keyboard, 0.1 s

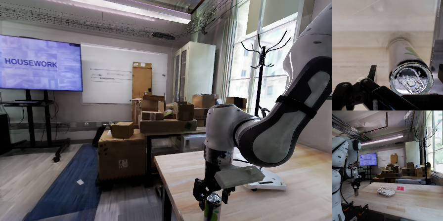R 177 381 405, 1 100 -1, -95 1 -31, 87. Camera 488, 1 15 99, 100 -4 0

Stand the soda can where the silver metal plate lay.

-
